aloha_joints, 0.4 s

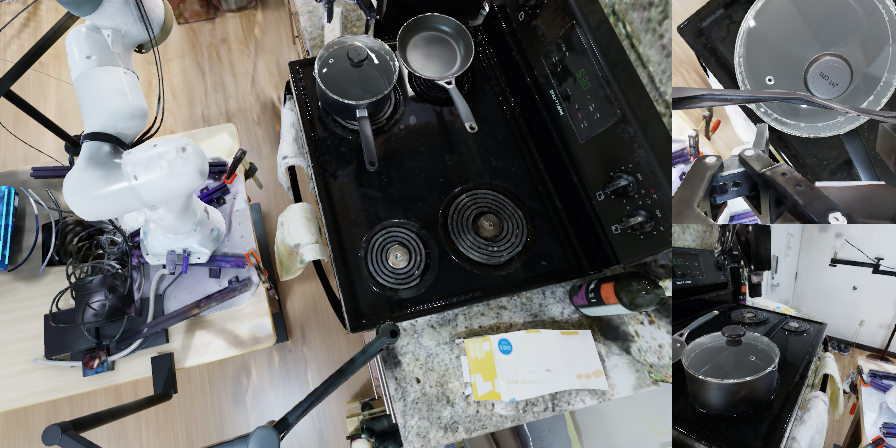R joints 96 76 -116 -103 64 68 110, 472 247 303, -5 -8 -100, 82 -57 1, 80. Camera 287 -370 961, 7 28 -96, 97 -25 0
[1.677, 1.325, -2.030, -1.802, 1.118, 1.185, 1.914, 0.91]

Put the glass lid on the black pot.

[1.678, 1.288, -2.013, -1.785, 1.098, 1.186, 1.920, 0.91]
